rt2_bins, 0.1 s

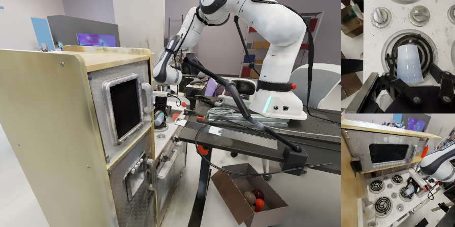R 561 24 35, -5 40 -92, 100 4 -3, 74. Camera 148 819 469, 35 -85 -40, -92 -39 0

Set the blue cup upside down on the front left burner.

0 128 129 128 113 128 128 41
